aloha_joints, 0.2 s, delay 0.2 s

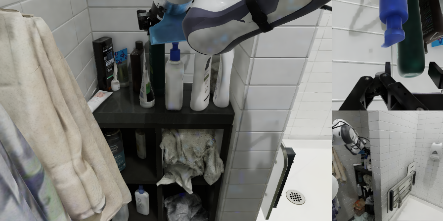R joints 25 44 -3 -71 -46 157 59, 846 339 209, 78 1 -63, 0 100 0, 62. Camera 137 488 397, 82 -19 -54, -23 -97 0
[0.435, 0.760, -0.048, -1.232, -0.795, 2.745, 1.029, 0.70]

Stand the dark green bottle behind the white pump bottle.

[0.418, 0.864, -0.033, -1.095, -0.771, 2.731, 0.981, 0.70]
